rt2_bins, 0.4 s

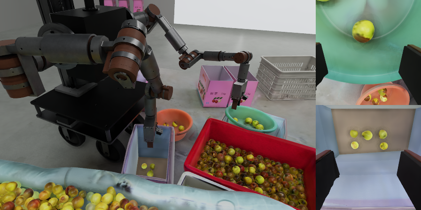R 427 -134 290, 0 0 -100, 35 -94 0, 57. L 757 321 309, 4 -18 -98, -19 -97 17, 61. Base. Camera 741 -724 952, -35 75 -56, 90 43 0

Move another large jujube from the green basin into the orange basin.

0 129 128 133 128 128 128 56 134 129 121 128 128 128 47 128 128 128
